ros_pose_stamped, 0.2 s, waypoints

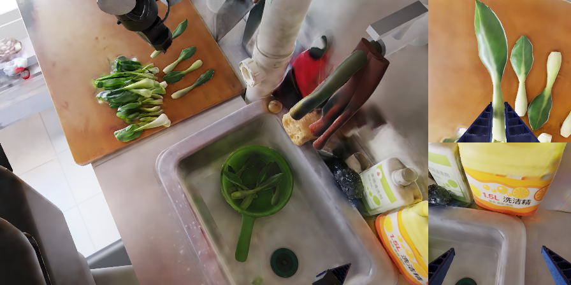R 437 -217 252, 80 13 -59, 17 -99 1, 103. L 360 485 161, 26 7 -96, 29 -96 1, 15. Camera 227 -32 854, 17 30 -94, 87 -49 0
right_pose: {position: {x: 0.4368, y: -0.2172, z: 0.2516}, orientation: {x: -0.888, y: -0.080, z: -0.451, w: 0.033}}
right_gripper: {position: 0.1034}
left_pose: {position: {x: 0.3597, y: 0.4846, z: 0.1613}, orientation: {x: -0.980, y: -0.146, z: -0.136, w: 0.015}}
left_gripper: {position: 0.0153}

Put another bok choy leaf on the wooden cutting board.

left_pose: {position: {x: 0.3571, y: 0.4938, z: 0.1614}, orientation: {x: -0.979, y: -0.147, z: -0.137, w: 0.020}}
left_gripper: {position: 0.0111}
